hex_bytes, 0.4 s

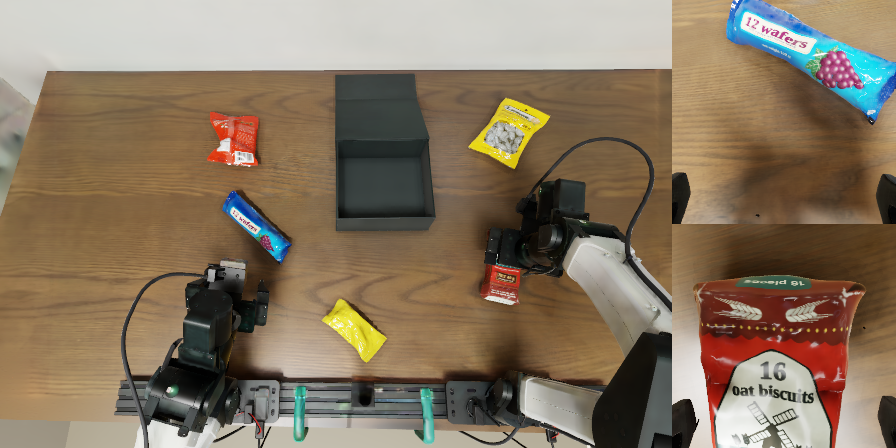R 334 743 197, 4 98 18, 98 0 -22, 86. L -200 712 138, -3 66 75, 99 13 -8, 90. Camera 794, -2 94 34, 100 2 0

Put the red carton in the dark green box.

8027FA8438008008001C4800800800800800800000
